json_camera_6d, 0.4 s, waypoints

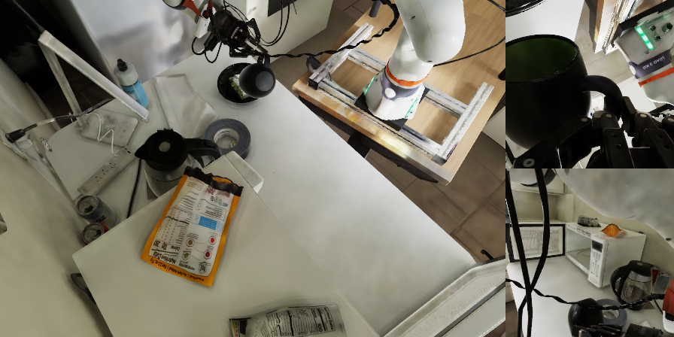R 30 -352 988, 82 56 11, 57 -82 -10, 13. Camera 922, 0 -45 -89
{"arm": {"position": [0.030, -0.352, 0.988], "rotation": [-0.037, -0.148, 0.988, 0.570, -0.815, -0.101], "gripper": 0.013}}

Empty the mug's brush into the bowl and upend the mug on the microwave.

{"arm": {"position": [0.045, -0.304, 0.919], "rotation": [-0.005, -0.121, 0.993, 0.601, -0.793, -0.094], "gripper": 0.000}}
